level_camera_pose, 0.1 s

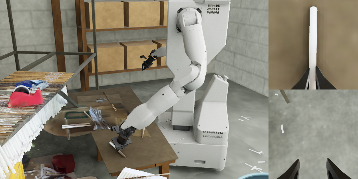R 97 765 2708, -49 81 33, 57 0 82, 41. L -94 884 1408, -27 87 42, 84 0 55, 9. Base. Camera 900, 0 34 94, 100 0 0
R524691927451581533557500582041 L476721602473587542584500555009 B500500500

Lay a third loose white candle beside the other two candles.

R524691927451581533556500583042 L477719606472586542583499556000
